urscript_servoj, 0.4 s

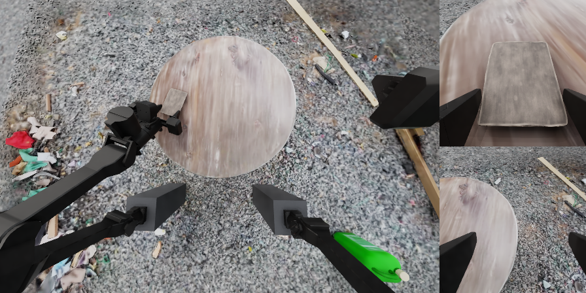R joints 0 81 109 -68 0 -1, 349 -330 298, 77 0 -63, 1 -100 1, 86. L joints -19 96 49 16 1 -2, 436 172 20, 80 -30 -52, -34 -94 3, 72. Camera 225 -53 481, 14 5 -99, 0 -100 -5
servoj([0.0033, 1.4056, 1.8980, -1.1798, -0.0016, -0.0118]) # right
rq_move(1) # right
servoj([-0.3380, 1.6777, 0.8550, 0.2738, 0.0246, -0.0270]) # left
rq_move(41) # left

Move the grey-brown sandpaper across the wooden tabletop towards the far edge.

servoj([-0.3032, 1.7295, 0.8662, 0.3223, 0.0341, -0.0265]) # left
rq_move(74) # left
